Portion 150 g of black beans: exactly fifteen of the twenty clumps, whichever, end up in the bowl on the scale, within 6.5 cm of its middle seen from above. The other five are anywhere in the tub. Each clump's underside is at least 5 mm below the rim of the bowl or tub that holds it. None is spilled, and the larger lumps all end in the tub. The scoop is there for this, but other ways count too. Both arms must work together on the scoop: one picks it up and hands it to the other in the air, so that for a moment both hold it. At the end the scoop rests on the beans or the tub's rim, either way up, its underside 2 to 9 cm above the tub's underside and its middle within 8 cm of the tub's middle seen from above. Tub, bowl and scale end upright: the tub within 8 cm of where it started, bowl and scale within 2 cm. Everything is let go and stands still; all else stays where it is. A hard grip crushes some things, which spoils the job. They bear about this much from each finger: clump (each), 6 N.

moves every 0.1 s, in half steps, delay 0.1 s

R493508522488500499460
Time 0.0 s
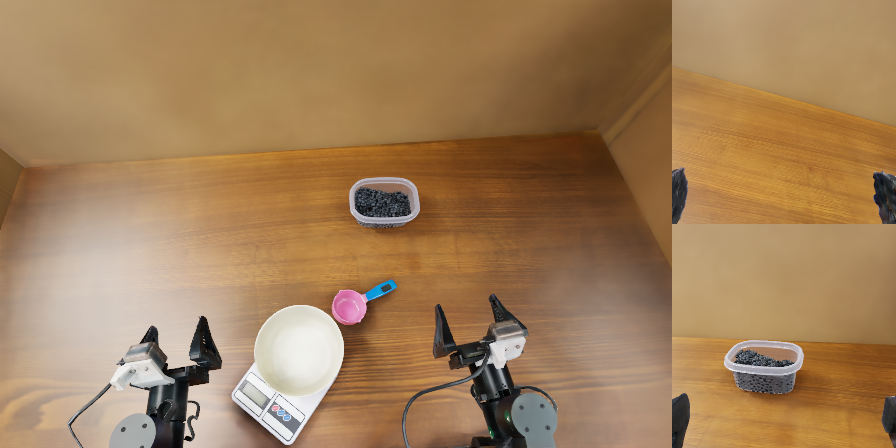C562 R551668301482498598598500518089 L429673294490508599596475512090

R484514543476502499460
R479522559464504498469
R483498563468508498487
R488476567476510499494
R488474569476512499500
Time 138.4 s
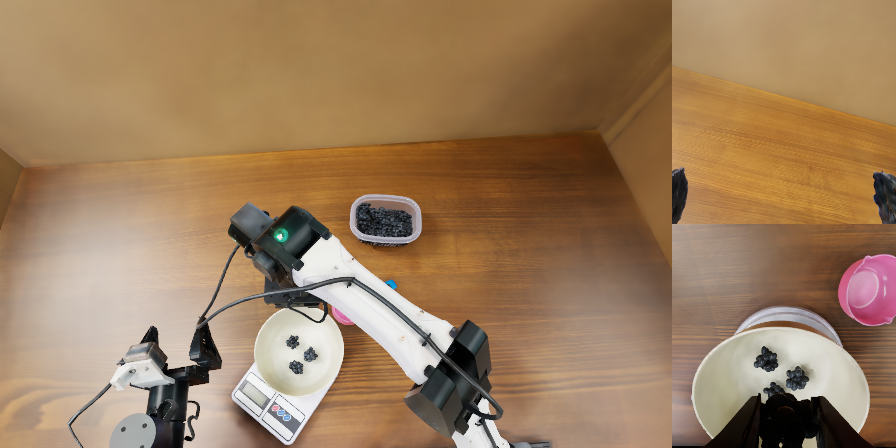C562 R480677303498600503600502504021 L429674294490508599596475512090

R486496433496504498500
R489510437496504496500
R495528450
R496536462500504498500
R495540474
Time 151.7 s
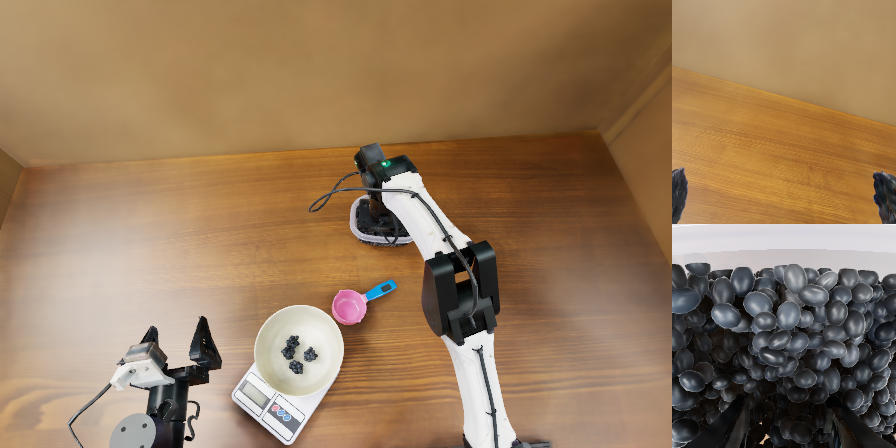C562 R523712357507599509600494496032 L429674294490508599596475512090

hold
hold
R502504500
R502508498
R500506498
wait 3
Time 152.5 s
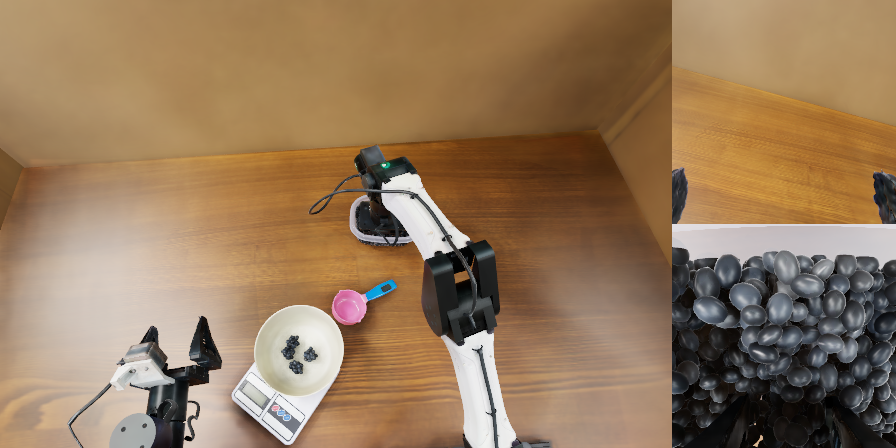C562 R524713356507599508600493495032 L429674294490508599596475512090

hold
hold
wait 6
R500498502500500500489
R500498502500500500489
R500496502500500500494
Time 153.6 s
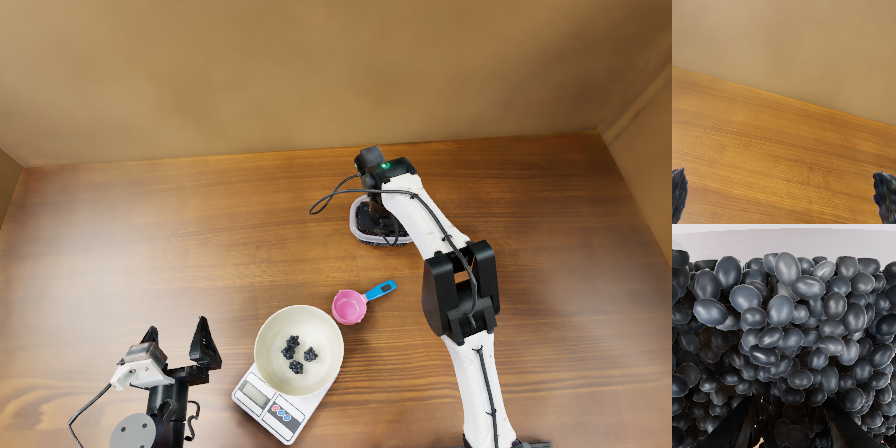C562 R524713356507599508600493495024 L429674294490508599596475512090

hold
R500496502
R498498504
R498488506504500502500
R497480510506500502500
R497470510508500502500
R495458510510500505500
R493442520516500507500
R491428528520500507500
R491412518518500507500
R494398508512500505500
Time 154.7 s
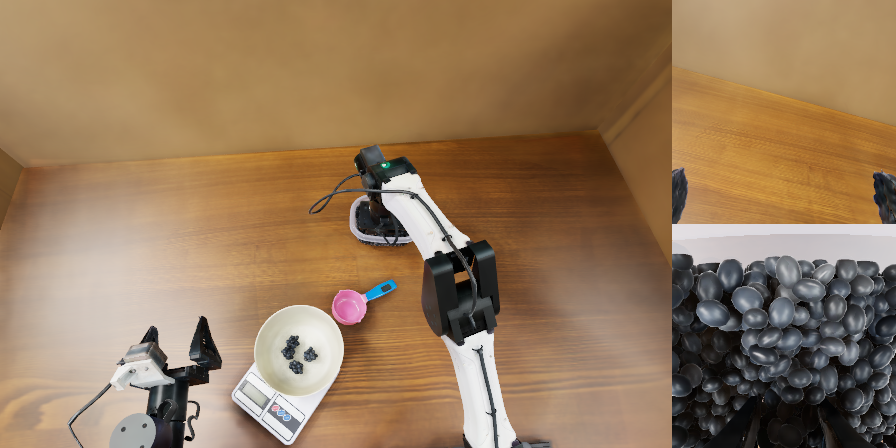C562 R524713357507599509600493495021 L429674294490508599596475512090

R470380498517502519500
R444368499526502533500
R448394493522502531500
R465428488513500523500
R483468489503502512500
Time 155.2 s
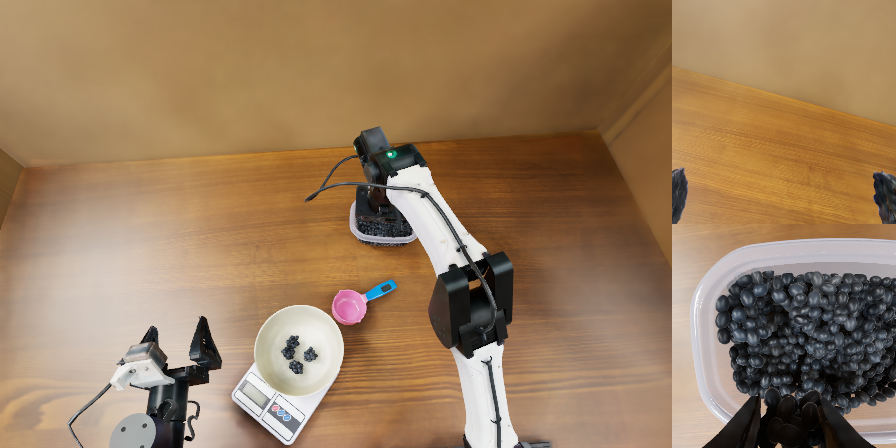C562 R518696357497598519600504495021 L429674294490508599596475512090

R491488489498502508500
R492488492500502506500
R492488494
R494488494
R496486496
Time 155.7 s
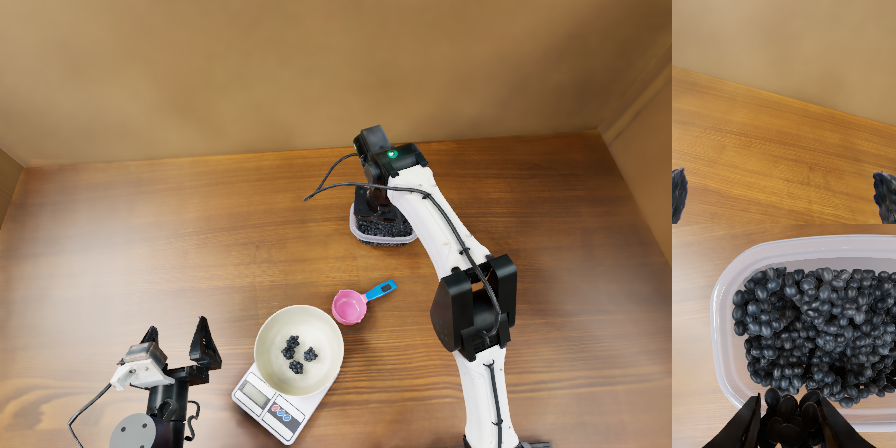C562 R517695357495598519600506494021 L429674294490508599596475512090

R498486496
R498486498
R498490500
R500496502
hold
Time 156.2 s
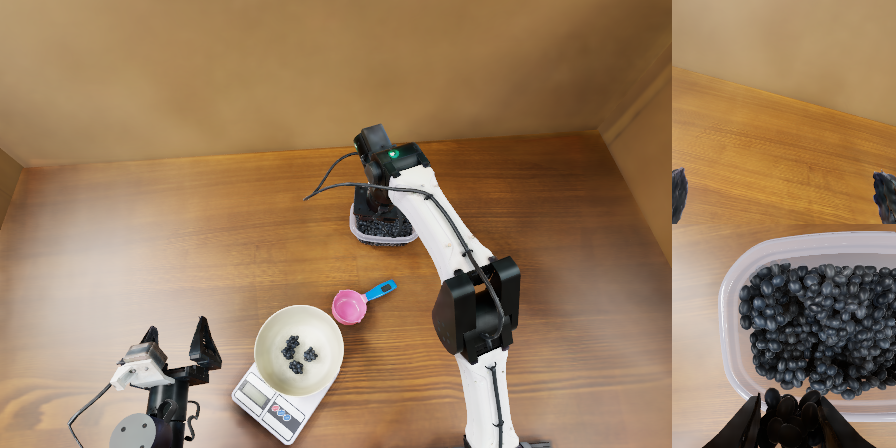C562 R517693356494598519600507494021 L429674294490508599596475512090

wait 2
R489496483498498500500
R478492465
R467486448496498498500
R463480444496500498500
R465480444
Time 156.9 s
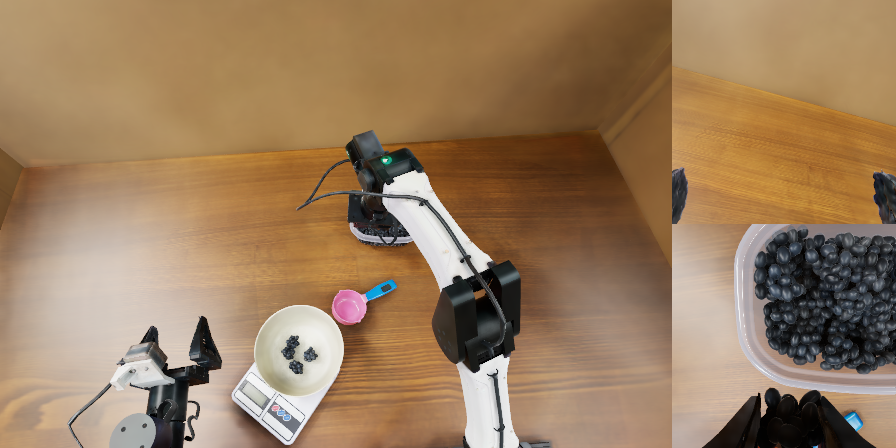C562 R513692350494598518600507496021 L429674294490508599596475512090

R473486442494502496500
R477490443492502496500
R477492443492502494500
R477492441492504494500
R477492441494504494500
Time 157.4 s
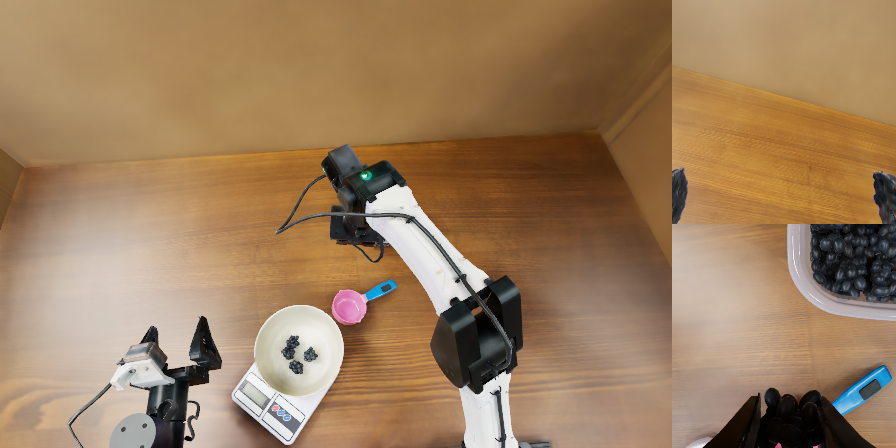C562 R505688338493599514600507497021 L429674294490508599596475512090

R477492443494504494500
R479492443494504494500
R479496443494504492500
R481498441494504492500
R479498443494504492500
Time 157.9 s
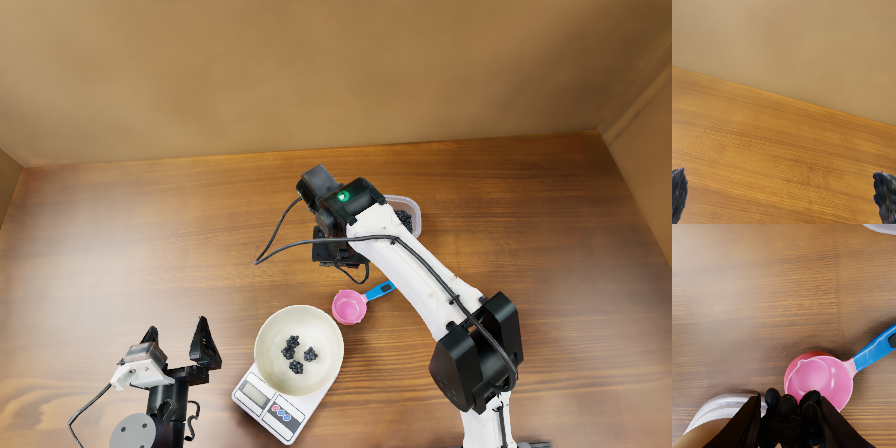C562 R497686326494599510600506498021 L429674294490508599596475512090

R481500443494504492500
R481500445494504492500
R481502443494504492500
R479504443494504492500
R479504443494504492500
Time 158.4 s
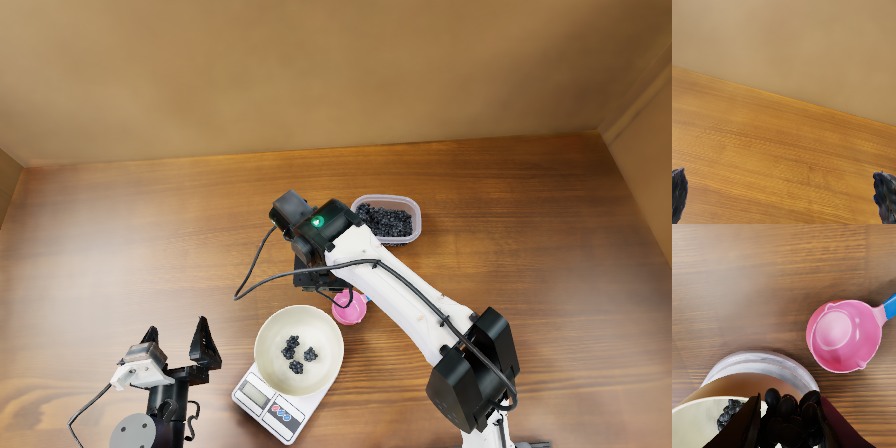C562 R490685313496600505600504499021 L429674294490508599596475512090

R479504441494504492500
R481504441494504492500
R483508439493504490500
R487514437491504489500
R493530442491504489500
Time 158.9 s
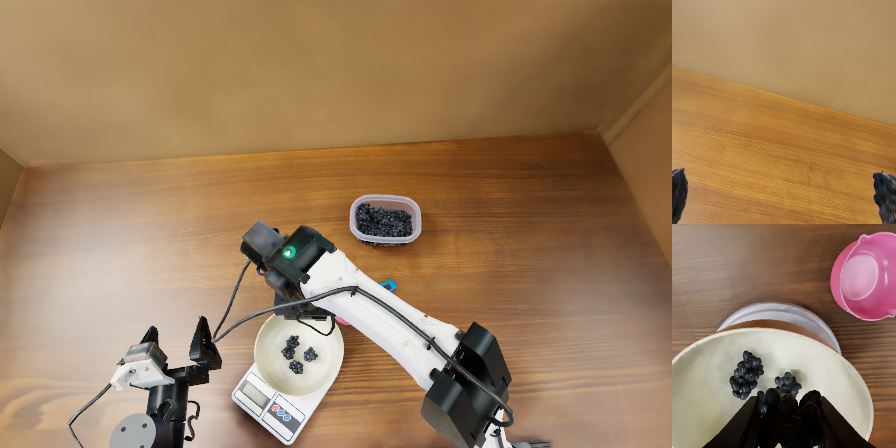C562 R484685300499600501600501500021 L429674294490508599596475512090

R497544446493504490500
R498550460494504492500
R495548474498504496500
R499542484
R497534490
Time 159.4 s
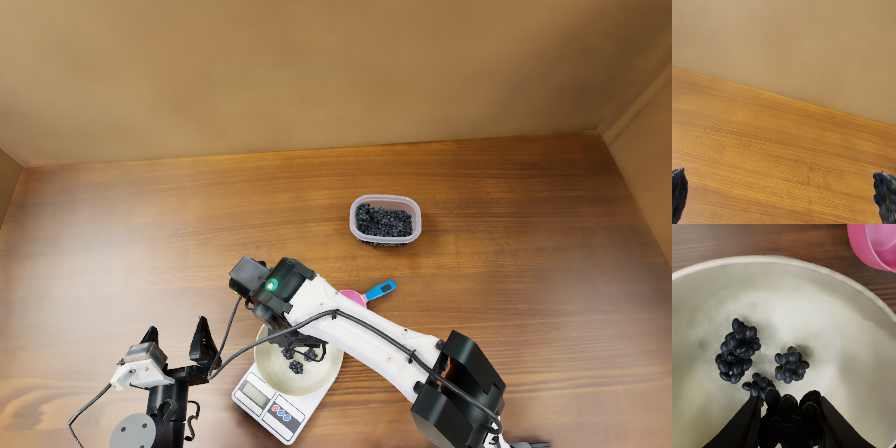C562 R483694291504600497600496499021 L429674294490508599596475512090

R492526494500502500500
R490522497
R494524498500502500500
R494526498
R496528496500502498500
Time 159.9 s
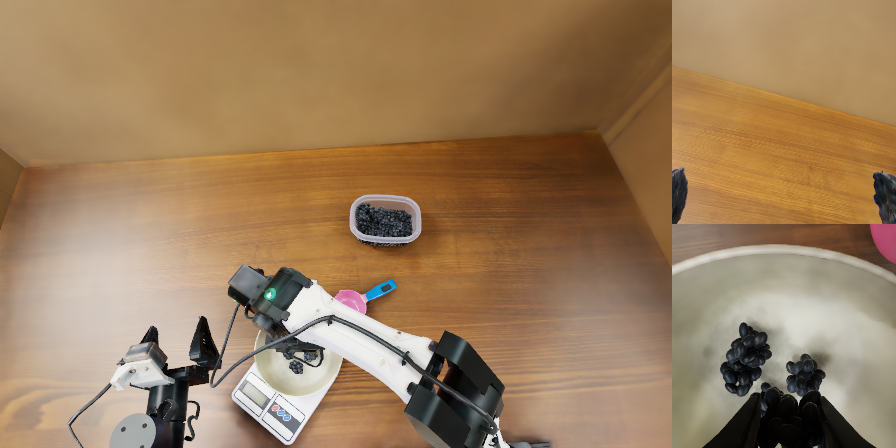C562 R481698290502600499600498498021 L429674294490508599596475512090

R496528496500500498500
R498524496
R502520498
R502516500
R502516500
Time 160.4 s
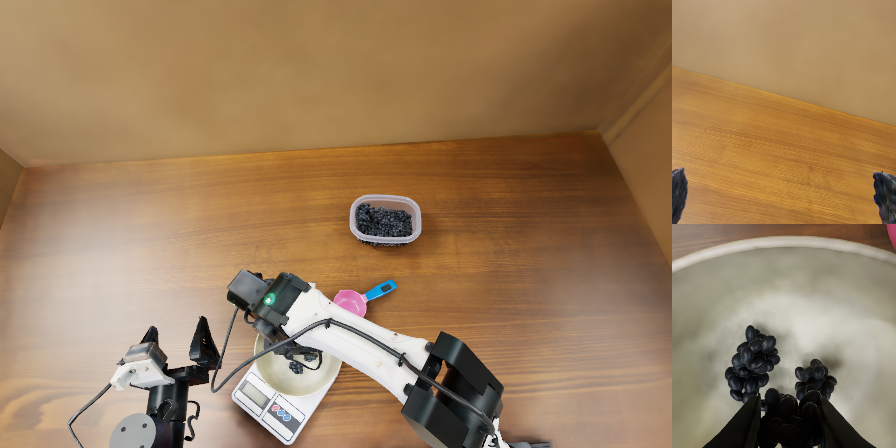C562 R479700290501600499600499498021 L429674294490508599596475512090

R502516500
R502516500
R502516500
R502516500
R502514500
R502512500
R502506500
hold
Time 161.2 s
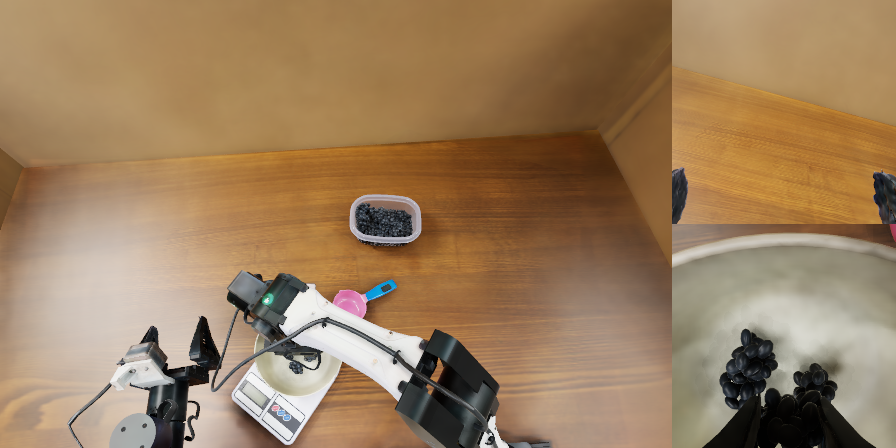C562 R480701289502600498600498498021 L429674294490508599596475512090

hold
hold
R496496506504500502516
R489492509506500506516
R489472511506500506508
R491452514506500506500
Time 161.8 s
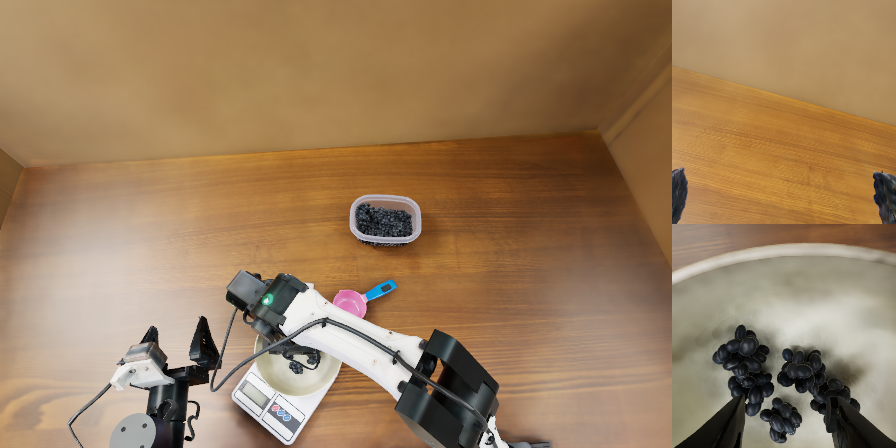C562 R478702290501600500600499498036 L429674294490508599596475512090

R491430516506500506500
R487414519508500508500
R491410522508500508500
R495412524508500508500
R508416532506500506500
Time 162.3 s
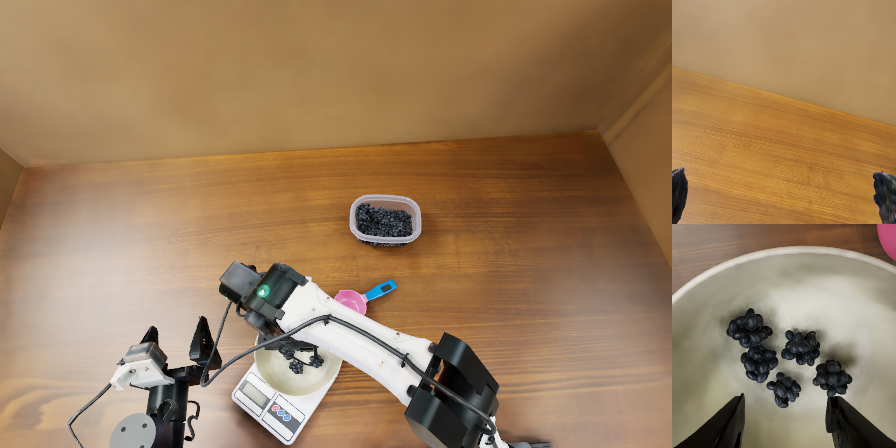C562 R478692290501600499600499498036 L429674294490508599596475512090

R520422541506500502500
R531442554508500498500
R539460566510498497500
R542478572510496493500
R544486574510496493500
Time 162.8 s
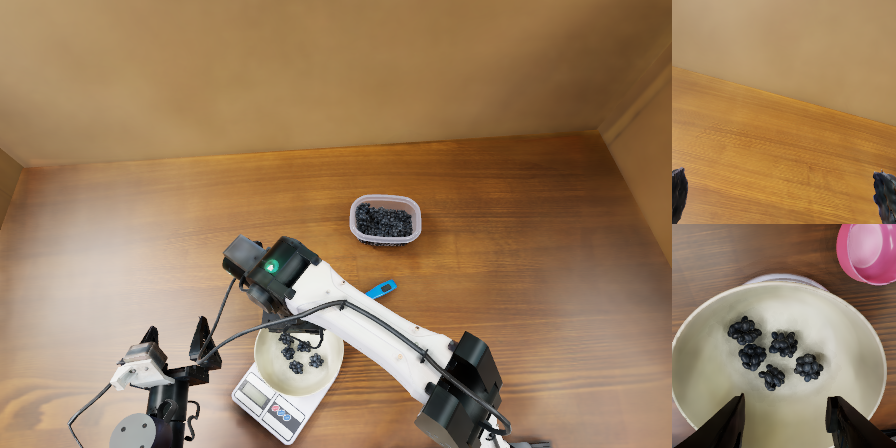C562 R482682296503600501600497496036 L429674294490508599596475512090

R542486576512494493500
R542484576514494493500
R540484576514494493500
R542484574512494493500
R544488574512494493500
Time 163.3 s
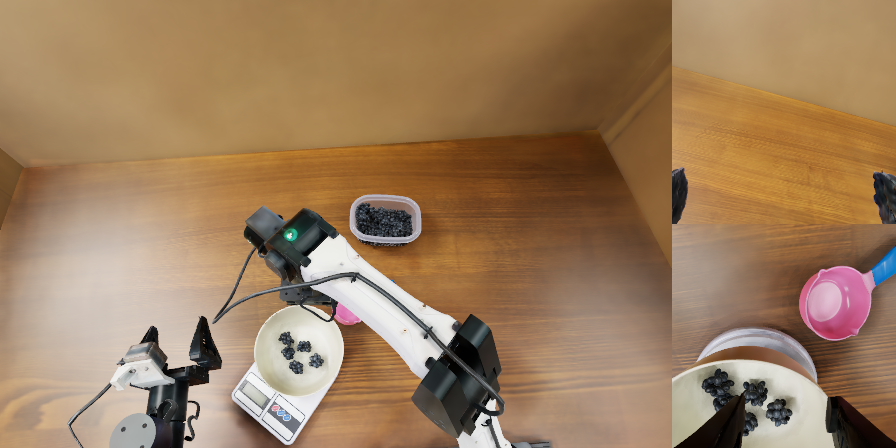C562 R490682309508600506600493496036 L429674294490508599596475512090

R546488575512494493500
R544490576512494493500
R542492576514494493500
R542494576514494493500
R542494576514494493500
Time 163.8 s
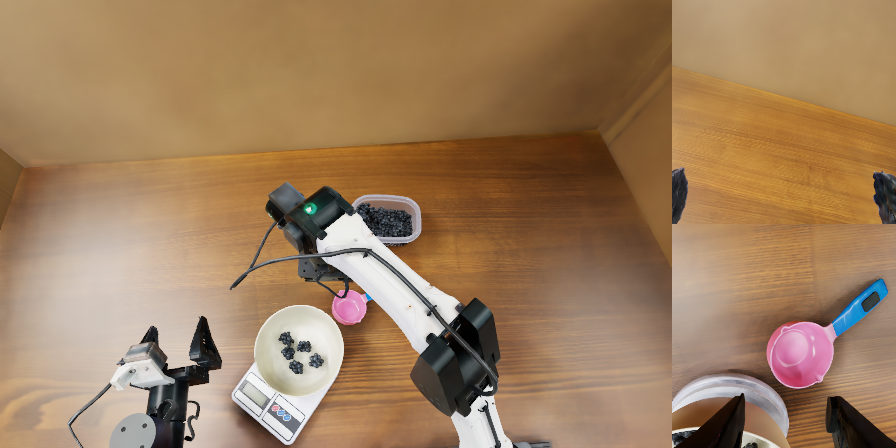C562 R497684320513599510599487496036 L429674294490508599596475512090

R542496578514494493500
R542498578514494493500
R542498576514494493500
R542498576514494493500
R542498578514494493500
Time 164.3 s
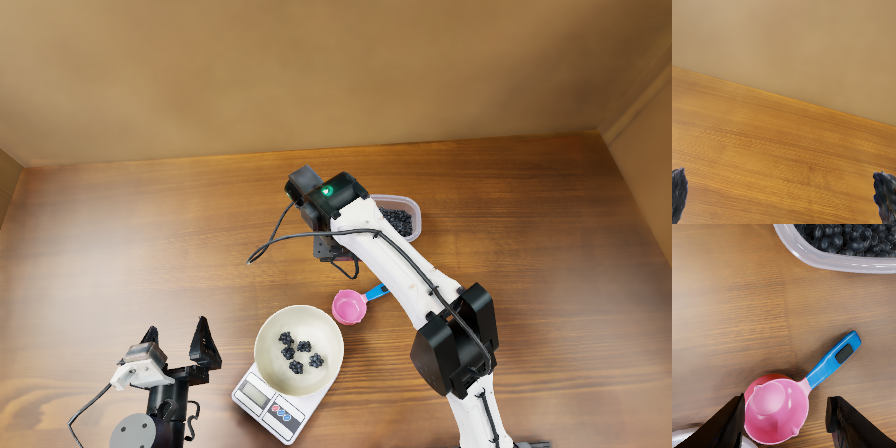C562 R504687332517597516599484497036 L429674294490508599596475512090

R542498578514494493500
R542500578514496493500
R544498576514496493500
R544500574514496493500
R546500573513496491500
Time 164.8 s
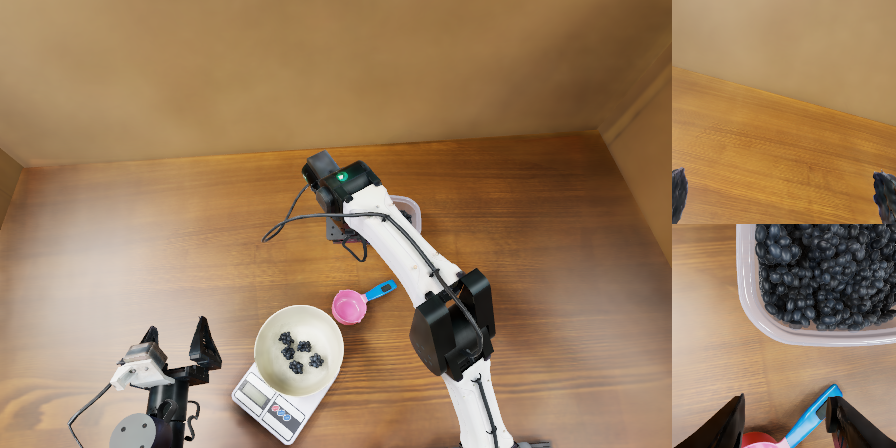C562 R510691345520596522598481496036 L429674294490508599596475512090

R545504564511496491500
R541508558510496493500
R536506548508496492500
R530504540508496494500
R522506535506496496500
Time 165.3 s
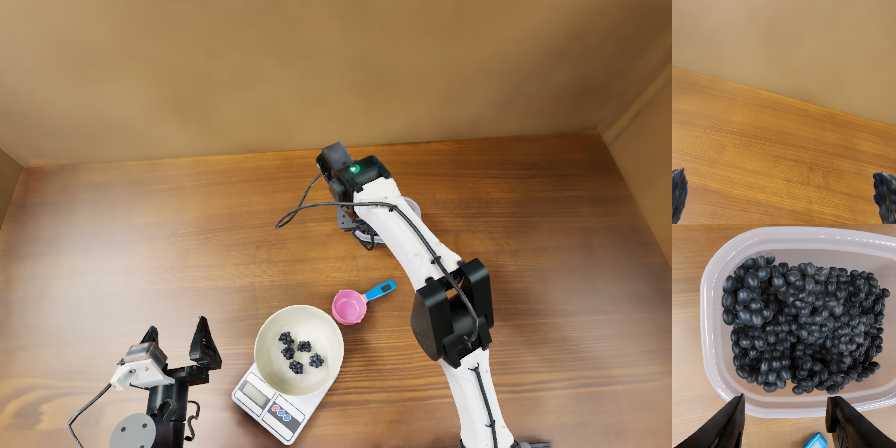C562 R516696355523594527597477496036 L429674294490508599596475512090

R520506531506498498500
R523508527
R523508525
R521510523504498496500
R519506527506498498500
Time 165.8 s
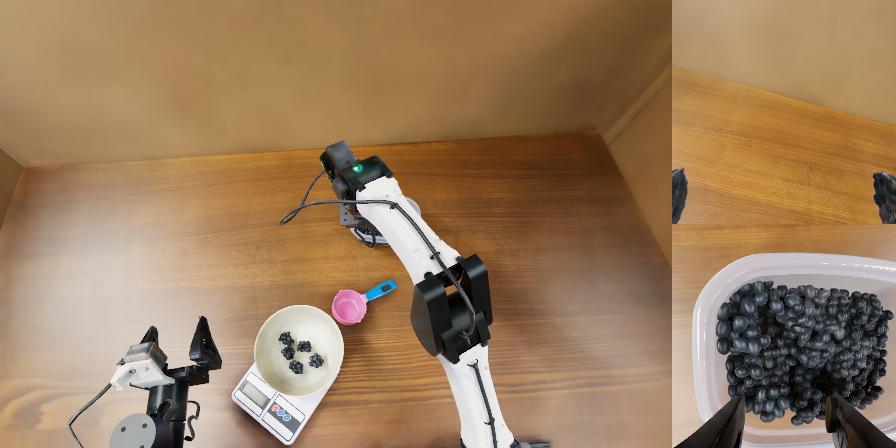C562 R517698358522593529597478496036 L429674294490508599596475512090

R519500521
R523500511
R522502509
R522500509
R520500509
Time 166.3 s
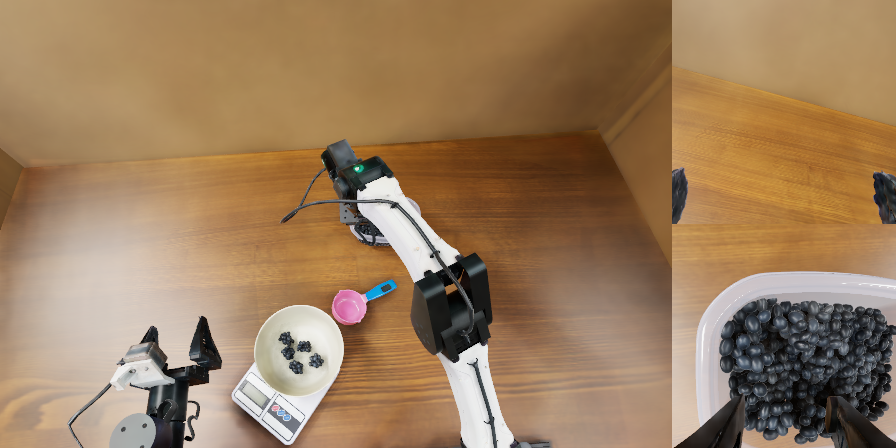C562 R516699360521593531598479497036 L429674294490508599596475512090

R520502509
R518500507
R510500505
R504498502
hold
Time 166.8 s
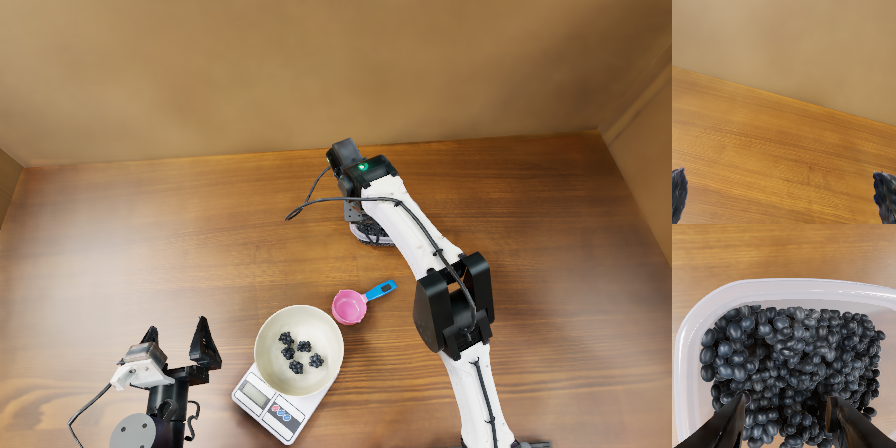C562 R519699361523592531597477497036 L429674294490508599596475512090

hold
R508514496496502500495
R516528493494502498495
R518540499494502498500
R518544505
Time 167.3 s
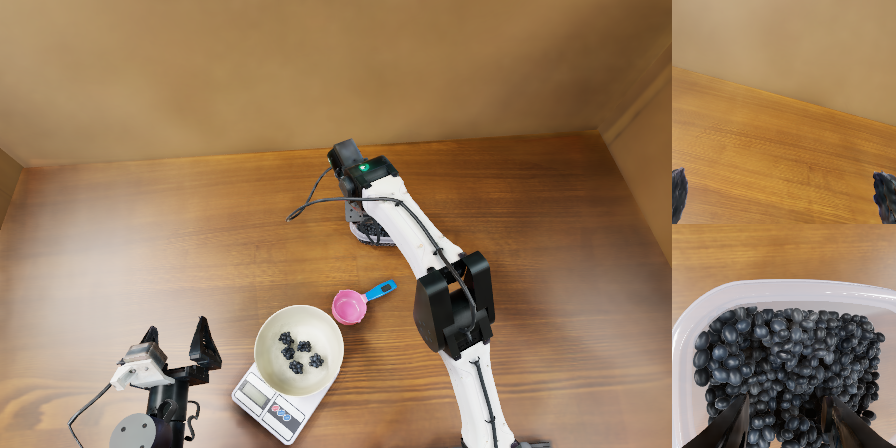C562 R520701361523592531597477497032 L429674294490508599596475512090

R511540511
R510538509498500500500
R508536506
R508532504
R506524500
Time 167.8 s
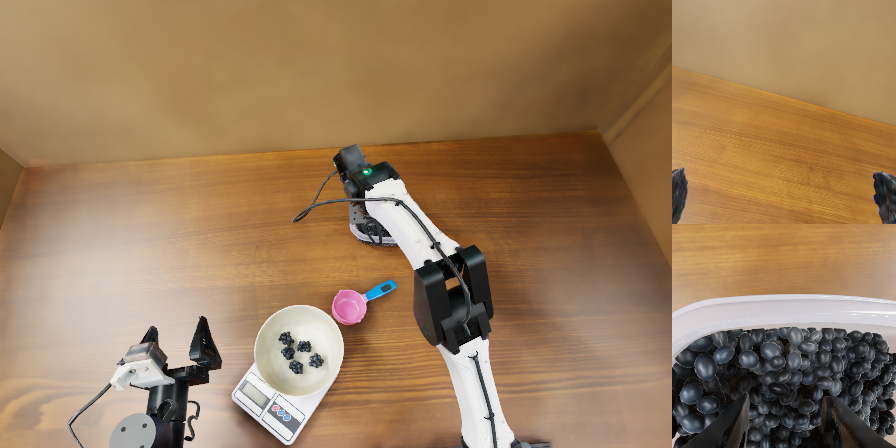C562 R522708364524592531597476496032 L429674294490508599596475512090

R504522500498498502500
R504520502
R504518498
R502516500
R502518500498500502500
